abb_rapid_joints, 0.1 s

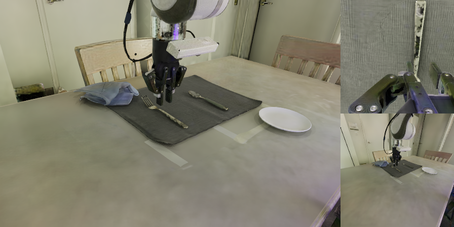R joints 13 40 -2 -101 3 142 7, 651 130 53, 1 0 -100, -2 100 0, 30. Camera 199 512 330, 65 -59 -48, -65 -76 5
MoveAbsJ [13.2,39.6,-2.2,-100.8,2.9,141.7,6.9], vmax, fine, tool0;
g_MoveTo 29.8;

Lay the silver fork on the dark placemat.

MoveAbsJ [8.6,31.3,-3.4,-107.3,3.0,139.3,0.3], vmax, fine, tool0;
g_MoveTo 36.0;
